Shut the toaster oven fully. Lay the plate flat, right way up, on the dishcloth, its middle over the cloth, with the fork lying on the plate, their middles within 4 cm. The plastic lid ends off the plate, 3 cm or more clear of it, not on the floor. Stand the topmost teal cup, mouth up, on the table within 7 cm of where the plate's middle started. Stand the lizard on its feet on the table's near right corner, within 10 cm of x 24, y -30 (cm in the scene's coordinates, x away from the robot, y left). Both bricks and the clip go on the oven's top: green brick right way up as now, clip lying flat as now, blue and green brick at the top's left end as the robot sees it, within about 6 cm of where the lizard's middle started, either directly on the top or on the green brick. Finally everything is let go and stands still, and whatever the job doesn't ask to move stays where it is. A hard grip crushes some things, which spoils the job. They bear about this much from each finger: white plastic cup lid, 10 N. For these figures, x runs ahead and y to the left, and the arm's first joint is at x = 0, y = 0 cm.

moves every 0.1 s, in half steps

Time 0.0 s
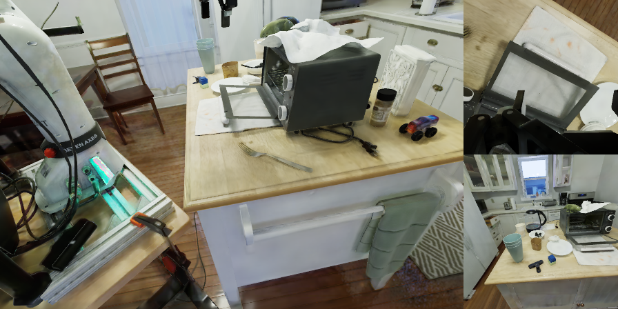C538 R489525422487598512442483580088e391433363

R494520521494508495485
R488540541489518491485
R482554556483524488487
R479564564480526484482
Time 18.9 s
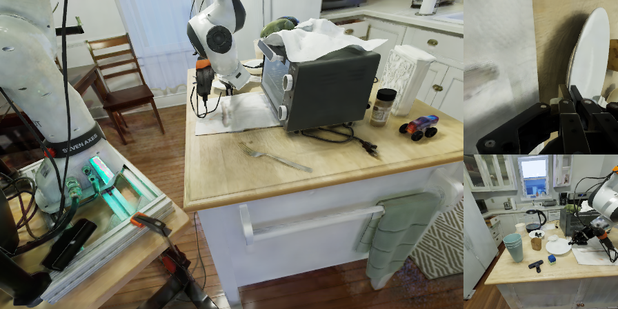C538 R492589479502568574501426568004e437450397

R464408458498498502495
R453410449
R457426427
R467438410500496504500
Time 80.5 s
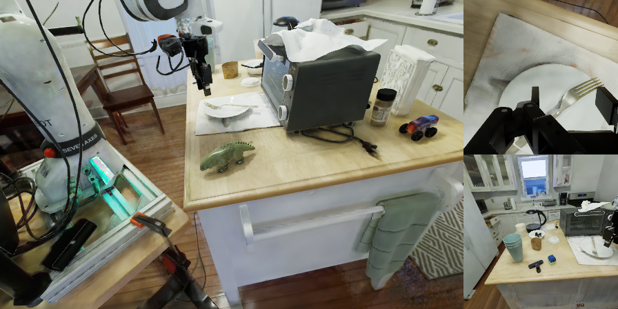C538 R471575437500600500456500590061e403434378

R494508578
R494510580
R491510584
R488510593
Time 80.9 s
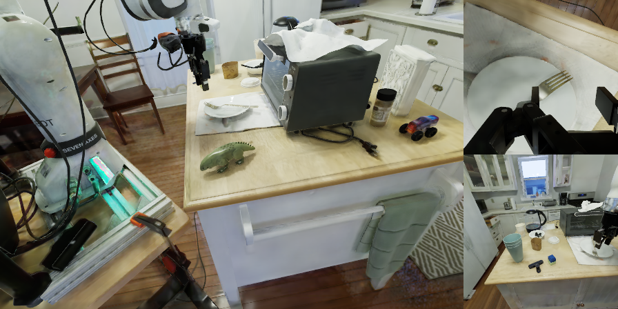C538 R468575448501600500455500589061e405434383

R492510578
R490510579
R489510583
R486510593
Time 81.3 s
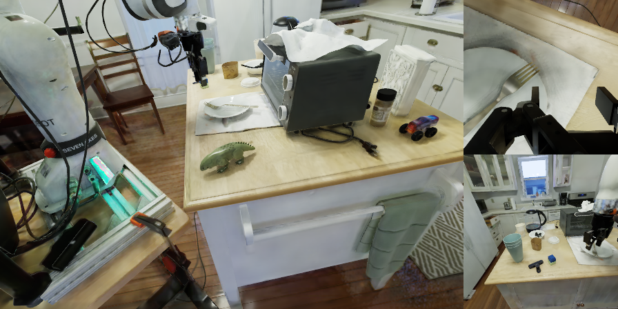C538 R466576460502600501455500589061e408436389

R488510575
R486510579496500504494
R486510581496500504494
R485510591
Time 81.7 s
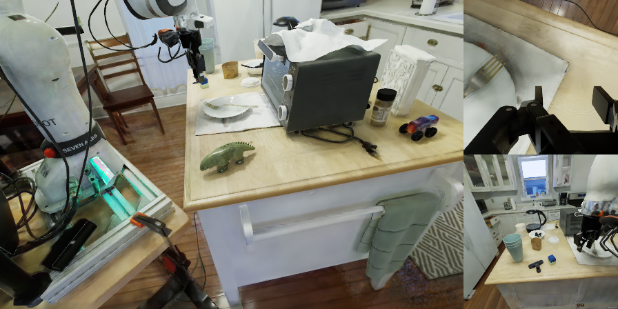C538 R463576472502600501454500589055e410438395

R488510575
R488512577
R490512581496498504500
R486512591
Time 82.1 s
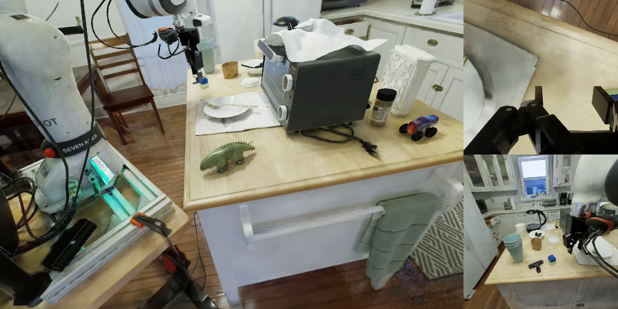C538 R459576484501600501454499589055e411440401

R490512575
R490512577
R490514581
R488512591
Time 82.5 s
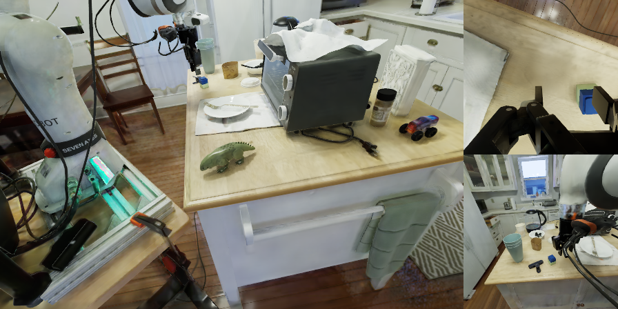C538 R457576494501600502454499589055e413443407

R492512576
R492516578
R492520580
R491520586496498500500
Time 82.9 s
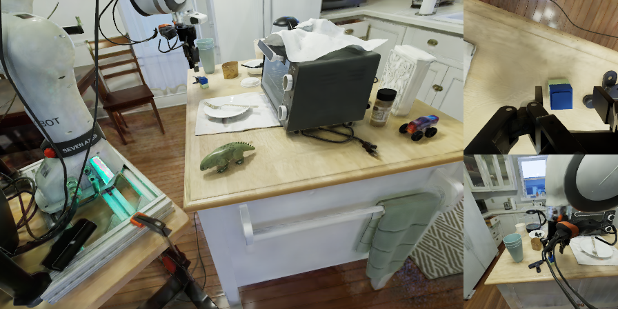C538 R454577505500600502454498589055e414447413

R494520574
R495522568494496499500
R500524556494498499500
R503522551494498499500
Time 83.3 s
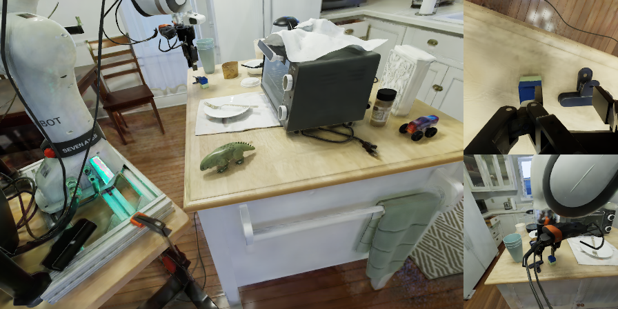C538 R450579516499600502453498588055e415452420

R505522545
R506520537494498497500
R507518531494498497500
R505516525
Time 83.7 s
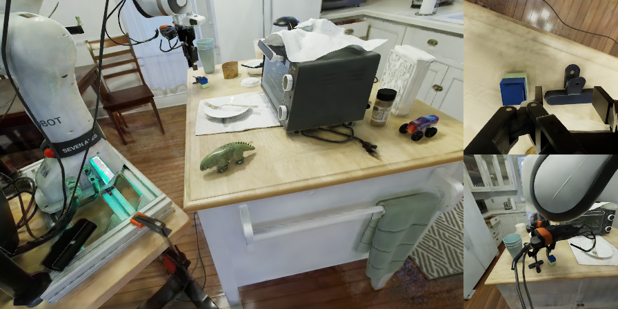C538 R450580522499600502453498588055e416455424

R506516523
R506514521
R506514521
R508514515
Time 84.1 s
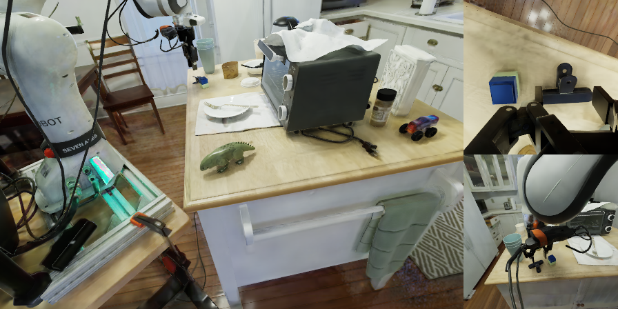C538 R449581525499600502453498588055e416456425

R509512509
R510512503
R510510501
R510510499
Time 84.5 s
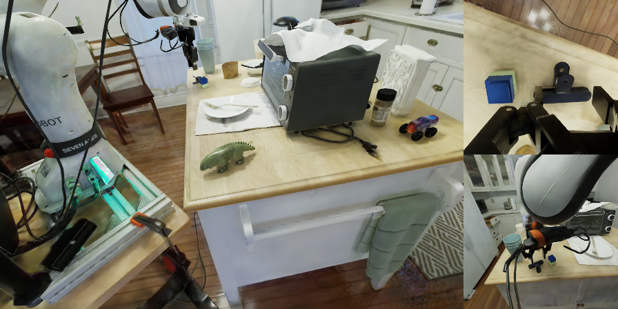C538 R449581526499600501453498588055e416457426

R510510499
R508510501
R506508501
R504504500
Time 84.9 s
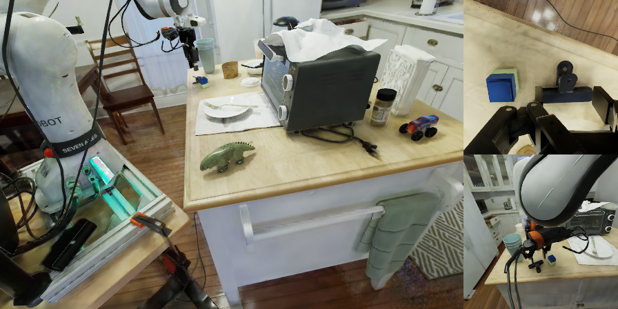C538 R450582526500600500452501588055e417458427

hold
hold
hold
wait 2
R498520504500498500491
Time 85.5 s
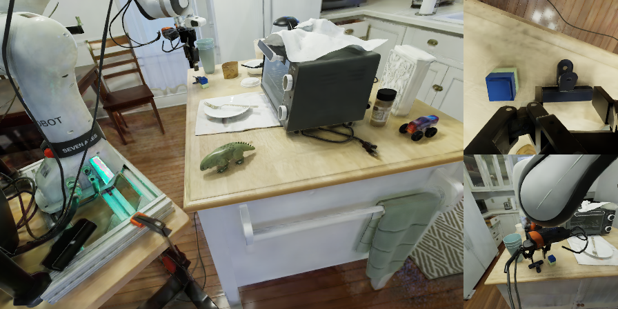C538 R450582526500600499452501588055e417459428

R495540510500496500491
R494552515500494500493
R496546518
R498542520504496500500
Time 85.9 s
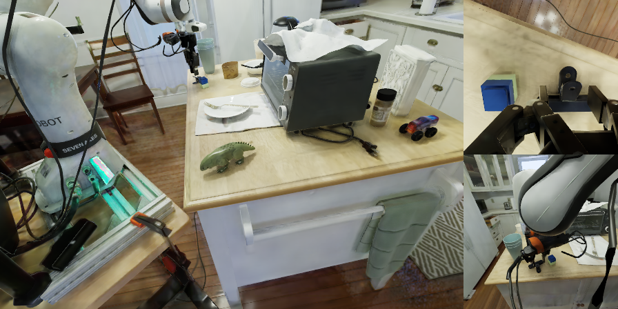C538 R449588525500600497451502587046e418462430

R500538518506496499500
R500534516506496499500
R501530514506496499500
R501526514506496499500
